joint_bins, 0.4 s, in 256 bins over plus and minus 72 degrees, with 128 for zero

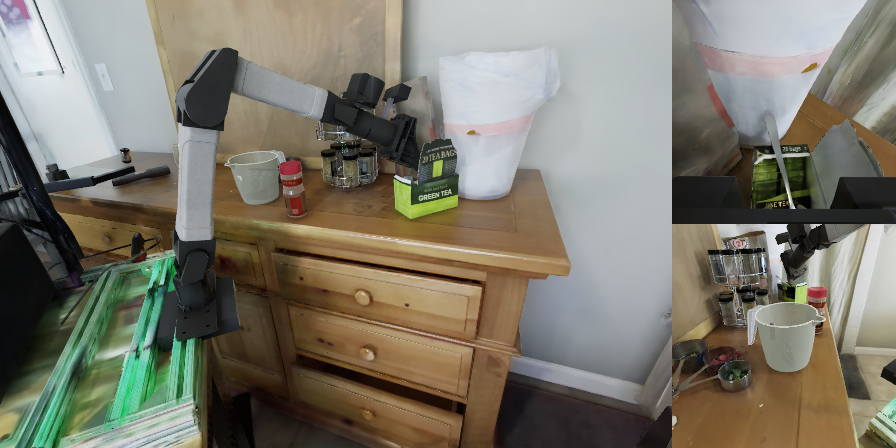R joints 13 107 83 -5 23 -2, 529 55 104, 87 -19 -45, -11 -97 21, 21. Camera 119 -593 355, 26 85 -46, 94 -33 -8

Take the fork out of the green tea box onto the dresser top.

127 133 132 130 128 128 72
